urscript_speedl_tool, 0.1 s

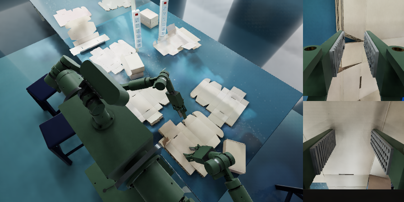R 234 1001 237, -27 91 30, -74 0 -67, 48. L 217 958 466, 42 84 -34, 57 -54 -62, 26. Camera 1033, 0 85 52, 100 0 0

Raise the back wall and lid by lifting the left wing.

speedl(in_tool([0.000, 0.000, 0.000, 0.00, 0.00, 0.00]), a=5) # right
rq_move(112) # right
speedl(in_tool([0.130, -0.065, 0.116, 0.57, 0.13, 0.31]), a=5) # left
rq_move(177) # left
